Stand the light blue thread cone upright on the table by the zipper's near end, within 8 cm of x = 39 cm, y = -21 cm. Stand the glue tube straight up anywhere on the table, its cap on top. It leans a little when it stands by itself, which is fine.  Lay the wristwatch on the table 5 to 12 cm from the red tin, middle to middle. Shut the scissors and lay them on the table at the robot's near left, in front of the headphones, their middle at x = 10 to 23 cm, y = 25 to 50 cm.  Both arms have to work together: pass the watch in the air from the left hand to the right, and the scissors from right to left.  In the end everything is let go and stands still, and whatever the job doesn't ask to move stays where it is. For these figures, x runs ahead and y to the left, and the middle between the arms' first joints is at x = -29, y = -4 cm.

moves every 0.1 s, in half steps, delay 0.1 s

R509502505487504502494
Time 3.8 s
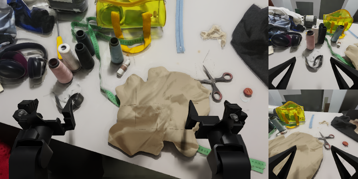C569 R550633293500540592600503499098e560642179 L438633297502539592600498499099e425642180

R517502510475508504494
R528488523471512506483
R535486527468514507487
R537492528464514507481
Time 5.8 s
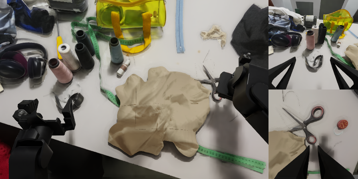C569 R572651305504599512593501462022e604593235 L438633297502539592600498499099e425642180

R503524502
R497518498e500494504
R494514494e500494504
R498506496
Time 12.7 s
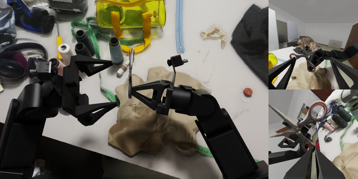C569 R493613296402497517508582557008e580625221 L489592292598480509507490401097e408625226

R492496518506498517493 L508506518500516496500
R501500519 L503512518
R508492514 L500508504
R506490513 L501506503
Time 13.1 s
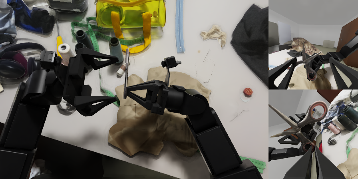C569 R491614296402489515500582558007e575627221 L489592295598478501499491400094e409621234

R506490513 L502506501
R505490512 L502506501
R506490510 L502506501
R503492506 L502504501
R501492505
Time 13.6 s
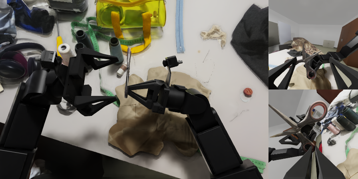C569 R492614297402489516500582558007e575627222 L489592295598478501499490400094e409621233

R500492504
R501494503
hold
hold
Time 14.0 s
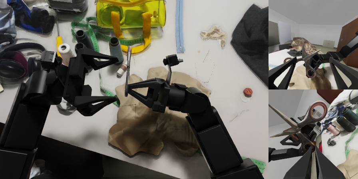C569 R492613297402489516500581558007e575627222 L489592295598478501499490400094e409621234

hold
L513498498497502501500
L524496498493502500500
L534492494496502500500
L536486490499504497500
L534484489
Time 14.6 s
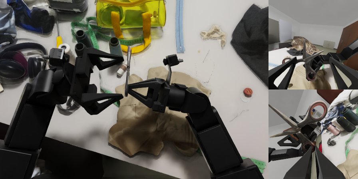C569 R492613297402489516500581558007e575627222 L494593296598478503500485401094e412622234

L531486490
L518484492
L510486490
L506490506
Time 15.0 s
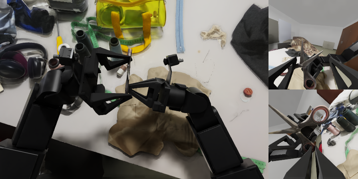C569 R492613298402489516500581558007e575627222 L497592296597478503499484401094e414622235

L505492519
L507496536502502501476
L506496545500500500476
L502498536500500500463
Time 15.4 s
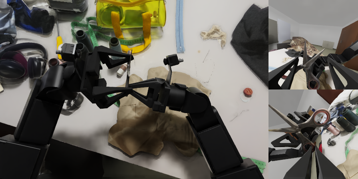C569 R492613298402489516500581558007e575627222 L498593300598478502498485401067e415620238

L501498522500500500478
L498496511502500501471
L501490505502500501485
L501486503502500501492
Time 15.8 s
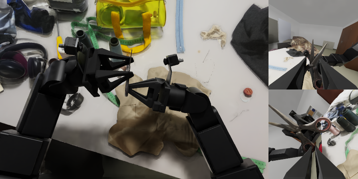C569 R492613298402489516500581558007e575627222 L498594303598478502499484401027e417619240

L502486501
L501486498
L500488500
L498492499503500499473
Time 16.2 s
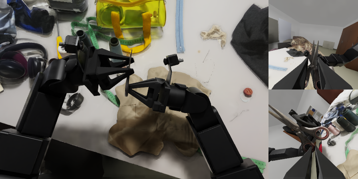C569 R492613298402489516500581558007e575627222 L498594303598479502499484401027e417619241

L498494499503500499473
L498496499500500500486
L498496499500500500486
L498496499501500498486
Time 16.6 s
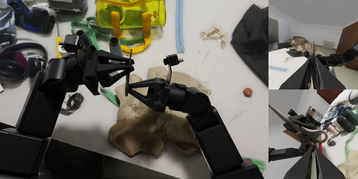C569 R492613298402489516500581558007e575627222 L498593303598479502499484401015e417618241

hold
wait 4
R500500500500500500515
R500500500500500500515
R500500500500500500513
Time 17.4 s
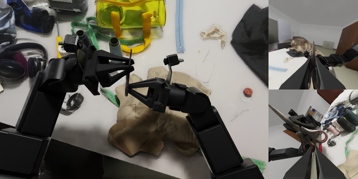C569 R492613298402489516500581559020e575627222 L498593303598478502498485401015e417618241

L499504502
L499504502
L499504502
hold
R500500500504502493500 L476506502498498511490
R500502500508506486500 L450510503498498520490
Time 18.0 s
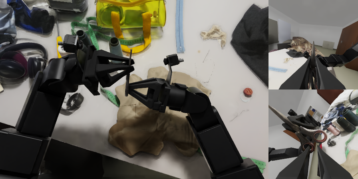C569 R492614298402491517502581559020e575627222 L498593303598480502499484401015e413617240

R503496499512508479509 L420520498502496529490
R504492498516508477509 L408528503503494534490
R501492498518506476511 L411540495501496535490
R496496502517506475506 L413550494501498535490
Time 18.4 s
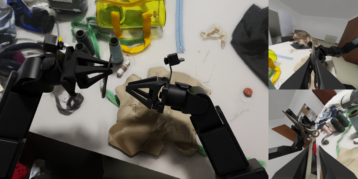C569 R493615299403505524520574565030e578626222 L482599303600501505505484401015e400612238

R496504514517506475509 L412556493499496534490
R497508521517506475506 L410558496498494536490
R500516537517508475509 L406560494498494536490
R502524545515510474506 L406564494497496537490
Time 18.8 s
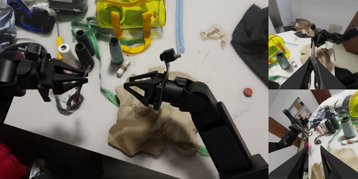C569 R493616304407519531536560571039e579623226 L465609301597524507511486401015e388605234

R502532552512510475509 L405568496495494536490
R500536553512510475507 L403570500495492536490
R499538555511510474509 L402568499495492536490
R493534552510508475506 L400570498495492536490
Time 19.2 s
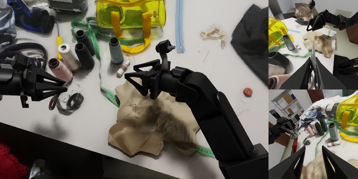C569 R494622316416533543554541574050e578618233 L446622300586550509516490402015e380599230

R492532551512508475509 L402570499495492536490
R494534550512508475507 L401566500493492535490
R494534543511508476509 L400566505495492536490
R495532541512510475506e475492523 L399566511495490536490
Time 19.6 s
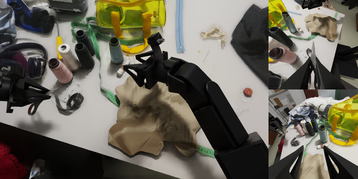C569 R495628327427543553565521573060e575615238 L429636299570571510521493402015e376597228

R493528533512508475509 L407556518498490531490
R490522529510508478507 L410552520498490531490e493482508
R490518525510508478508 L428544521498488527490e494482510
R492516521510508478505 L430544513497494533490
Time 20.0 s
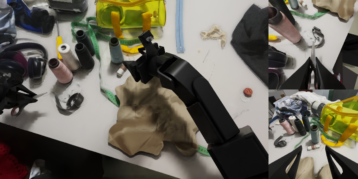C569 R496631333438549561572506569068e573614241 L416646302554583512525498403015e376596228

R489512507505502487500 L438542508497494526490
R487506499 L454538508497492517490
R492504498 L473534507499494506490e499488509
R494504499 L492534507500498500490e499484513
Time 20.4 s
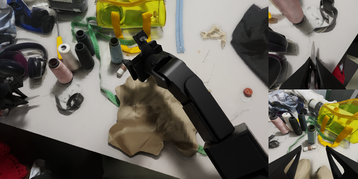C569 R495632334441550564573500568070e571613242 L407653304542590514529501404015e376594229

R494504499 L485534498497500505490
R494506499 L479530497
R494504499 L483520497
R497502498 L492508498
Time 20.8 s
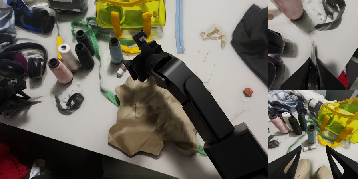C569 R495632334441551563573500568070e571613242 L405658304541590513528501404015e376593231

L494504499
L496504500
L496504500497498501514
L496504500497498501514
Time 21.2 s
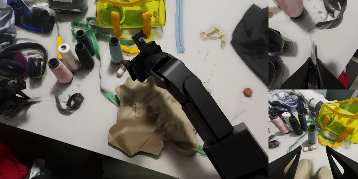C569 R494632334441551563573500568070e571613243 L404658304540591513529501404015e376593231

L498504499498500499513
hold
L497502498
hold
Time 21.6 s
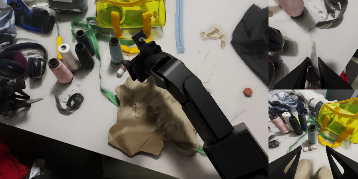C569 R494632334441551563573500568070e571613243 L404659304541590513529500404027e376593231

hold
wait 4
R490506506
R480512514
R469518521
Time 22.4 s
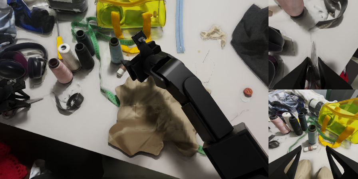C569 R492633335441550563573500568070e569612244 L404659304541590512529500404027e376592231

R464522526
R463526527 Le491480504
R466532531 Le490478506
R469532530 L499504495
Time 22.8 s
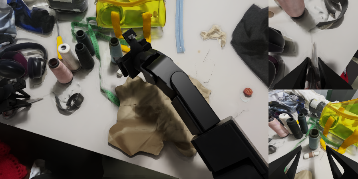C569 R485637341440549563573500569070e562610249 L405659304541590512528500404028e376591232

R470534531 L497500498
R476532530
R480532527
R485528522 L496498500e490480501
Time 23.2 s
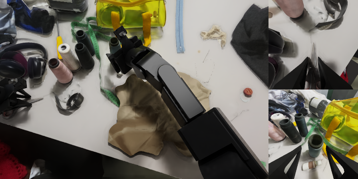C569 R480640345440549563573500569070e555607253 L405659304541590512528500404028e375590233

R487526518 Le491478504
R492518509498500499495 L496504495
R498510503498500499495
R502506501
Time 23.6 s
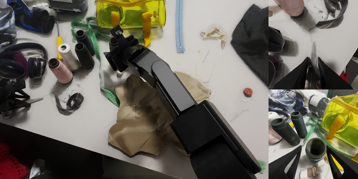C569 R478643348440550563573500569066e551604255 L404659304541590512529500404028e375588233

hold
R502504501
hold
R499500502498500499492
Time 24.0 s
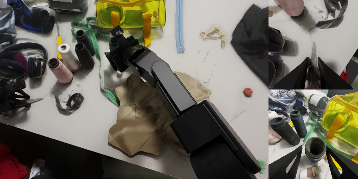C569 R479643348441550563573500568065e551604255 L404659304541591512529500404028e374588233

R499500502500500500492
R497498501500500500495
hold
hold
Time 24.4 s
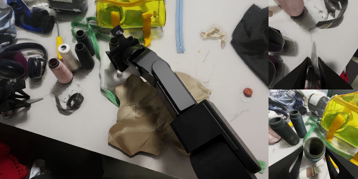C569 R479643348441551563573500568057e551604255 L404659304541590512529500404028e374588233

hold
R500498500500500500472
R500500500500500500472
R498498499500500500484
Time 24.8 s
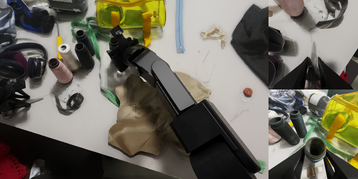C569 R479644348441551563573500568041e551604255 L404659304541590512529500404028e374588233

R500500500500502500489
R500498500500500500489
R501502498500500500489
R510482499500506500490
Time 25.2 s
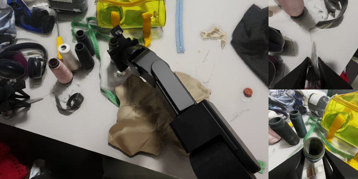C569 R479644348441551563573500568041e551605255 L404659304541590512529500404028e374588233

R518462497500510500490
R531444490504512505490
R556448491504516505490
R581466491501518505490
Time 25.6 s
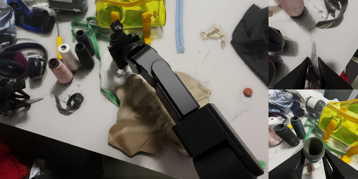C569 R485635347449552568579498561041e557607252 L404659304541590512529500404028e374587233

R591476495501518505490 Le495486504
R598488499502518504490 L510478499498490499500e485486489
R601496501501518503490 L516458496497482501500
R605502503498520503490 L538440494500478496500
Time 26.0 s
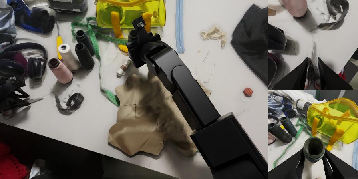C569 R501633347456551574585498552041e565610247 L406655305539591514537499407028e372586231

R604502504500520504490 L552436491500474493500
R599504504501520503490 L578448489500474493500
R595506504501520503490 L599456488502474489500
R581510503501518503490 L609476482502476489500
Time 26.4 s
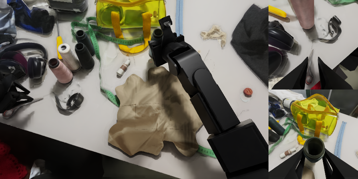C569 R519634349466551579591498540041e573612243 L416646304537590522560495420028e370588225

R571512502501516503490 L609486482500476488500
R551520499499512502490 L607492486499476486500
R540528498499510502490 L617496489500476484500
R527536497499506502490e497516485 L601500489499474486500e541568496
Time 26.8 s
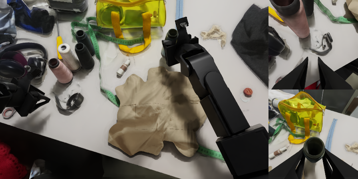C569 R528635350471549582594499534041e576613240 L432647302534589529578490439028e373596222

R523546497e495516485 L587498490501474487500e542566494
R518548497495506501490 L574496492501472487500
R505542496 L566494494500472488500
R500524496 L558492496501474487500
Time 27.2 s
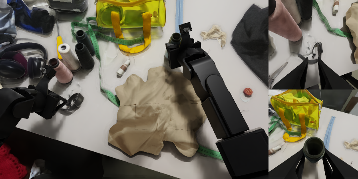C569 R530641350473550583595499532041e576614239 L440648301531589535589486457028e378605221

R505518496 L553492496501476487500
R506514494 L537494496501486491500
R506514494 L529492498501498494500
R506514494499500502533 L515492502
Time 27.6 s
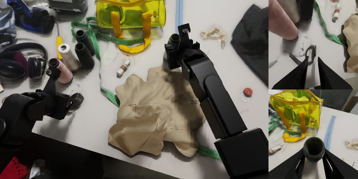C569 R530641350473550582595499532041e575614239 L445648300530588537593482467028e383610221

R505514496499500502533 L514492504
R508512498497502501525 L514492504
R508508498497502501506 L514492504
R504502498 L512492503
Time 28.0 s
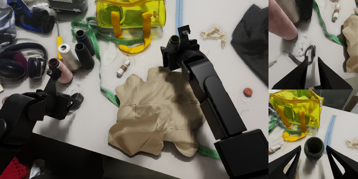C569 R530643349473550582595499532072e575615239 L446648300531588537593482467028e383610221

L508494502
hold
hold
hold
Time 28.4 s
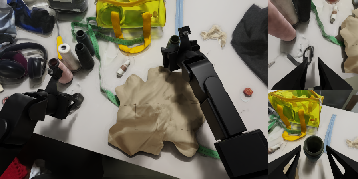C569 R531643349473551582595500532072e575615239 L447647301531587538592481466028e384611222

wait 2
L503508506501504498500
L506518513503506499500
L504532514
L499542513495502501500
L500540512494502503500
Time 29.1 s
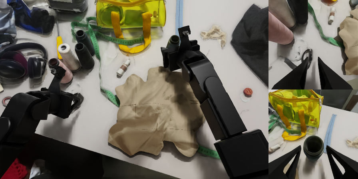C569 R531643349473551582595500532072e575615239 L449650302534586538591481462028e385611222

L497536512
L498522508
L495516504
L495510501
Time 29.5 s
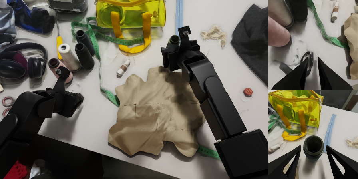C569 R531643349473551582595500532072e575615239 L450654304534587537591481463028e386612223

L496508502
L496508502
L496508502499500502495
L497506501500500500495
hold
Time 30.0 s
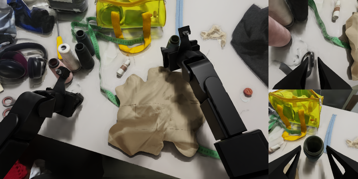C569 R531643349473551582595500532072e575615239 L449654304533587537591481463022e386612224

hold
hold
hold
L498502499500500500478
L498502499500500500478
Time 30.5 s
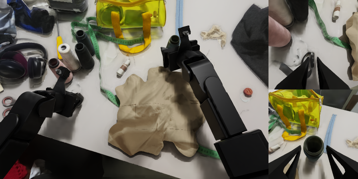C569 R531643349473551582595500532072e575615239 L449654304533587537591481463010e386612224

L498502499499500502491
L498502499499500502492
L498500499500500500492
L498500499500500500492
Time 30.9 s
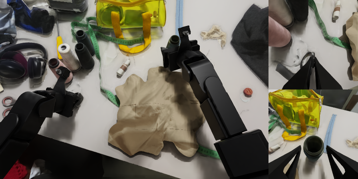C569 R531643349473551582595500532072e576615238 L449654304533587537591481463009e386612224

R504492486506492501500 L505476496493496492492
R508482470510484503500 L511452493487492483492
R520474454513476505495 L529426498484490472492
R525466449516474505495 L546402508488488465492
R512460442519472504492 L568394518489486463492
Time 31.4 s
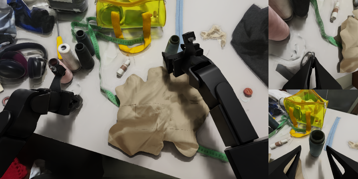C569 R532640341458543580589501546068e583615232 L452647302543586527590463475009e388612225

R491458435519468507495 L582398515485488461492
R471464426518466506493 L589402514484488460492
R463466423518468506495 L585404517485486461492e541494549
R452468419518466506493 L585408517485486461492e540490551
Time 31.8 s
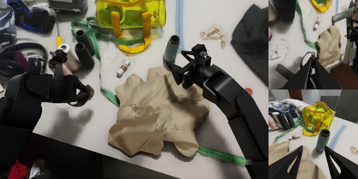C569 R527632326437529572575498567058e593615224 L468630305563575520577436497009e398614233

R444470417518466506500 L578414517484488468492
R445474420518466506493 L590426513481490461492
R445480420516464505495 L589436517482488459492
R451486428515464502493 L575452522481484461492e565514524
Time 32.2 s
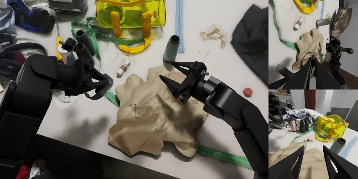C569 R518626314422518560560494580051e596615220 L483619306576563516562422511009e408615239

R459488435517466503500e506498494 L568464523478482462492e563516515
R465492445517466503493e502496504 L554472522478484466492
R467490453516468505495 L555470518476484461492
R476494465516470505493 L546476513475484463492
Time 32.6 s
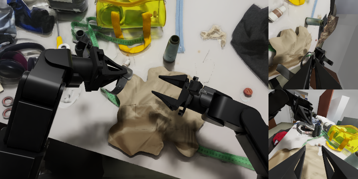C569 R511622301409507541540485591042e597614220 L495613310587545518539413529009e420619241

R479496472515468502500 L538482510475484463492
R486498485513472501494 L528494507474484464492
R487496490513474501500 L525496505476486465492
R490504497507486500500 L515496502487492479492
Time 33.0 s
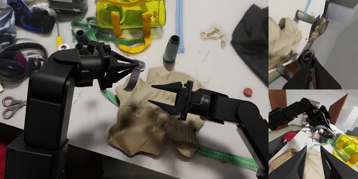C569 R508620295402500520520476595035e597611224 L502610312594527521514413546009e432624239

R495506504 L504498500494498490492
R493506500
R493506500 L495500501
R493506500 L495500501
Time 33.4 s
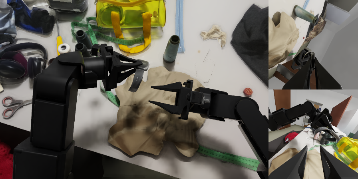C569 R508620296402499520519476595035e597610225 L503610312594525521513413548009e435625238

R493506500 L495498501
R495504501
R496500502
hold
